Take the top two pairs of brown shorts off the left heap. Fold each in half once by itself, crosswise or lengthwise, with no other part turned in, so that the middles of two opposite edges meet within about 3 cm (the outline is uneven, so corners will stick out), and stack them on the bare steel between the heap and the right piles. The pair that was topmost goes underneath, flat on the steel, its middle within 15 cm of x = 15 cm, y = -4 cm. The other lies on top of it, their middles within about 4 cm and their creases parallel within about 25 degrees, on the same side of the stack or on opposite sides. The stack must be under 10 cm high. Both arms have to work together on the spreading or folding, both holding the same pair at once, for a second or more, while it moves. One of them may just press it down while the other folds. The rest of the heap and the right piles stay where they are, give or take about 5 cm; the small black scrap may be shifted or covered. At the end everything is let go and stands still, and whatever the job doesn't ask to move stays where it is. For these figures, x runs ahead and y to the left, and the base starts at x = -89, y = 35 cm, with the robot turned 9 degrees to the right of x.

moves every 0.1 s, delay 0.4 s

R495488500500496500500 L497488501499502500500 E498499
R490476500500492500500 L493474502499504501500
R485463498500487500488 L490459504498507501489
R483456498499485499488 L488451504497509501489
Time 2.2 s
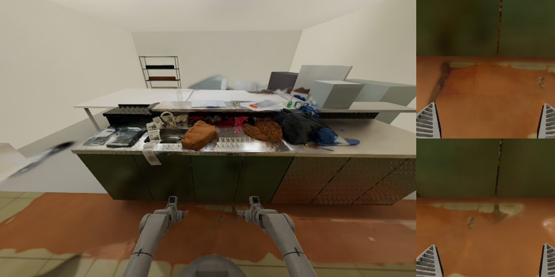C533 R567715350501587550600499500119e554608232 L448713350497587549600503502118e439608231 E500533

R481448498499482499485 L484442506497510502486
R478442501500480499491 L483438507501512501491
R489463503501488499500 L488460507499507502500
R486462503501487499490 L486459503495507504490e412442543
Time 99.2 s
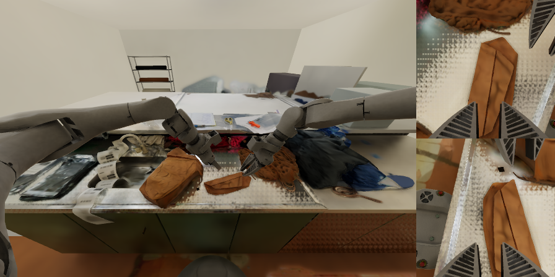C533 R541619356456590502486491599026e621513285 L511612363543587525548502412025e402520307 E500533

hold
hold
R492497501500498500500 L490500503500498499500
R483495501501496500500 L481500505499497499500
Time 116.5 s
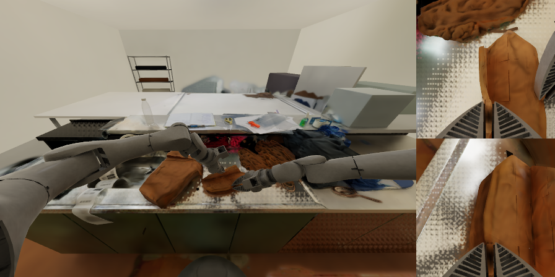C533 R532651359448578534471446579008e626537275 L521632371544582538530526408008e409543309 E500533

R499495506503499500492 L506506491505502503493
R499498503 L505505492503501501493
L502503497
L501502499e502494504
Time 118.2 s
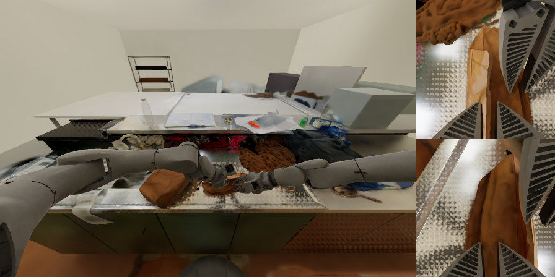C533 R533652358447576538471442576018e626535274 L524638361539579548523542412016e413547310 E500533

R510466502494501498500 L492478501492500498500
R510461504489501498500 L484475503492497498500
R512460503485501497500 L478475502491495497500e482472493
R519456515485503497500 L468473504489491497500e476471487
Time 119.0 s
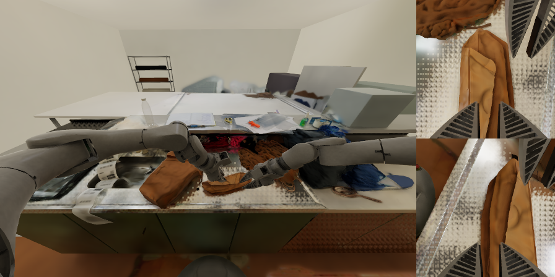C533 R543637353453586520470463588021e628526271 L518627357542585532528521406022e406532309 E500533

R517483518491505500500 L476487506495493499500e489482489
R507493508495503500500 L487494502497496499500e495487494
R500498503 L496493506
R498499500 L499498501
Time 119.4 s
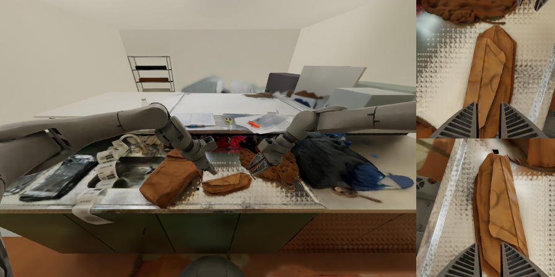C533 R555621363455589506482484597025e624519280 L504616359543587526544505410025e396524302 E500533

R498499500
R497498500
R497498500
hold
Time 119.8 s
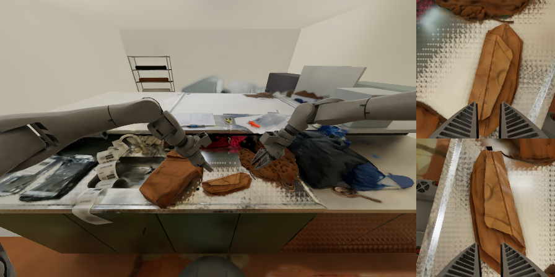C533 R558619367456590503486490599025e621517285 L500613360543587525549501413025e394520300 E500533

hold
hold
hold
hold
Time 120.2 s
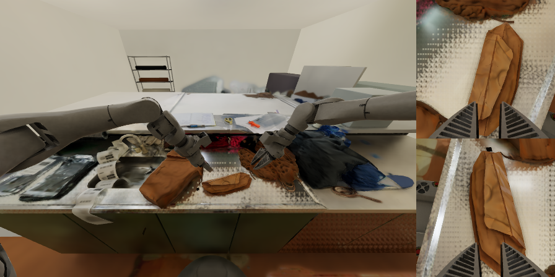C533 R558618367456590502486490599025e621517285 L499613360543587525549501413025e394520299 E500533

hold
hold
hold
hold
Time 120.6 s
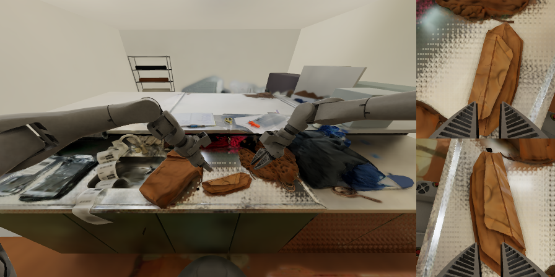C533 R558618367456590502486491599025e621517285 L499613360543587525549501413025e394520299 E500533

hold
hold
hold
hold
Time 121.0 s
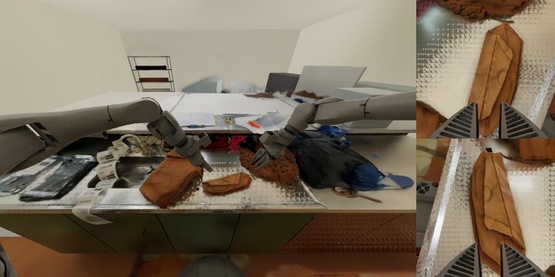C533 R558618367455590502486491599025e621517285 L499613360543587525549501413025e394520299 E500533

hold
hold
hold
hold
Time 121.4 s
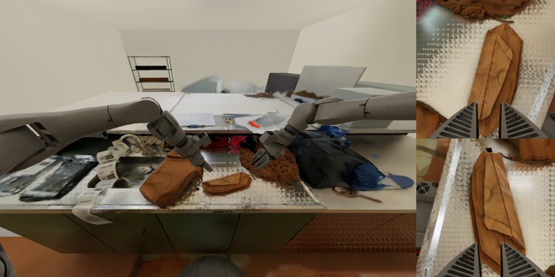C533 R558618367455590502486491599025e621517285 L499613360543587525549501413025e394520299 E500533

done
